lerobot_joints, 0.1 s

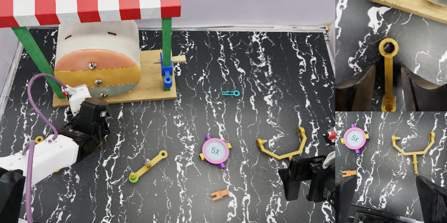R joints -1 31 52 -57 -11 -6, 175 -278 236, 80 17 -57, 21 -98 0, 89. L joints -19 92 41 -3 -28 -33, 346 248 25, 66 27 -70, 40 -92 1, 38. Camera -7 10 853, 44 1 -90, 3 -100 0
{"right_j1.pos": -0.8, "right_j2.pos": 31.0, "right_j3.pos": 52.2, "right_j4.pos": -57.4, "right_j5.pos": -11.3, "right_j6.pos": -6.1, "right_grip.pos": 100, "left_j1.pos": -18.9, "left_j2.pos": 92.2, "left_j3.pos": 41.3, "left_j4.pos": -2.8, "left_j5.pos": -27.7, "left_j6.pos": -33.0, "left_grip.pos": 43}

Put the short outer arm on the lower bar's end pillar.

{"right_j1.pos": -0.8, "right_j2.pos": 31.0, "right_j3.pos": 52.2, "right_j4.pos": -57.4, "right_j5.pos": -11.3, "right_j6.pos": -6.1, "right_grip.pos": 100, "left_j1.pos": -18.4, "left_j2.pos": 93.1, "left_j3.pos": 41.4, "left_j4.pos": -1.7, "left_j5.pos": -26.7, "left_j6.pos": -32.1, "left_grip.pos": 42}
